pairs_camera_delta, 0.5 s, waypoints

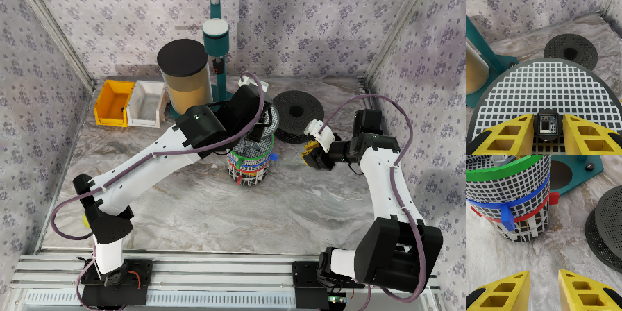R 214 -11 803, -61 -2 79, 54 -74 40, 22. L 47 -100 700, 31 -32 90, 92 34 -20, 22. Camera 877, -2 -48 -88

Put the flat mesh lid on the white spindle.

R: grip=+1 | L: position x=-2 y=+5 z=+9 rotation rx=+0.1 ry=-0.7 rz=-0.3 grip=-22
